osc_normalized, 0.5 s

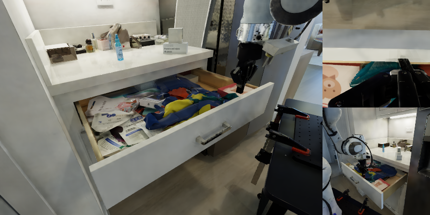R 348 14 -57, 2 0 -100, 31 95 1, 0. Camera 249 602 194, 54 -67 -51, -79 -61 -5

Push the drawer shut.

[-0.039, 0.113, -0.284, 0.016, 0.023, 0.002, 1.00]
